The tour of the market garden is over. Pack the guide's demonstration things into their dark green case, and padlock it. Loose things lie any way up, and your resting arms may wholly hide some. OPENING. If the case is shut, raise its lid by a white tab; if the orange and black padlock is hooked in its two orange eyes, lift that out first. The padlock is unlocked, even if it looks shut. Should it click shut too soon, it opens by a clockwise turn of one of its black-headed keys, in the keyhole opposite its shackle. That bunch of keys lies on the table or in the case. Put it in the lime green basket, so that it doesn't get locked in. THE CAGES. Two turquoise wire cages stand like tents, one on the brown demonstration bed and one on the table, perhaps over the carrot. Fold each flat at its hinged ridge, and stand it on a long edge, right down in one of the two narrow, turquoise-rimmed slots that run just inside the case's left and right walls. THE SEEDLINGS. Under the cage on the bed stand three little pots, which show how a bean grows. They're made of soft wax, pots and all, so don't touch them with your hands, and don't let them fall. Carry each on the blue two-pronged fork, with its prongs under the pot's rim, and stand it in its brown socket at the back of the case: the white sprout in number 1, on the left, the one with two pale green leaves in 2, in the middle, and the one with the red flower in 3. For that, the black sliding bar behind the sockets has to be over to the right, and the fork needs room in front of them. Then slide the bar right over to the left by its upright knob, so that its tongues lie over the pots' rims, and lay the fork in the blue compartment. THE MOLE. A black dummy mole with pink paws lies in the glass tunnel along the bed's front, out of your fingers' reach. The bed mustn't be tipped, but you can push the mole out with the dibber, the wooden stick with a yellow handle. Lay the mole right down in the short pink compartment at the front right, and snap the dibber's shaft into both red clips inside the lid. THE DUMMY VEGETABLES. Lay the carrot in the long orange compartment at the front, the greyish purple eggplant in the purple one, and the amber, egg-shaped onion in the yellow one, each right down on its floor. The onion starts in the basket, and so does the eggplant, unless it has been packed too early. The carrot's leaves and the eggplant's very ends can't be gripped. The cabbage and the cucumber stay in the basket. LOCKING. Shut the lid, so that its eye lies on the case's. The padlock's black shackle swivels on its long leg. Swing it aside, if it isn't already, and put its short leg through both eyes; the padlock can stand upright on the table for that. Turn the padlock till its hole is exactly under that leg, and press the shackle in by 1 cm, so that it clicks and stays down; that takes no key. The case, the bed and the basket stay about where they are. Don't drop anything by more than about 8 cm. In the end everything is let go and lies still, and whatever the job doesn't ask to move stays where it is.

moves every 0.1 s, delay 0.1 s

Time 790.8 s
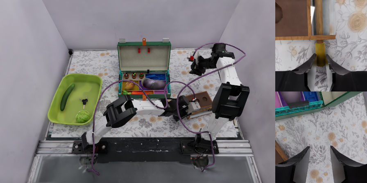C559 R573698403435564541527470591038 L563740343565574514523499403018

L480492498500499503490
L484492505502497502490
L485492506502497501490
L485492506502497501490
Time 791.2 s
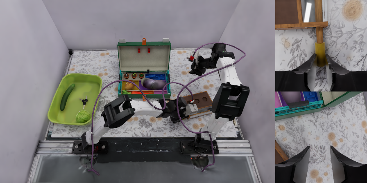C559 R573698403435564541527470591038 L559741340564576511520497402018

L486491507503497501490
L487491506503497502490
L485492505502497502490
L485492505502497503490
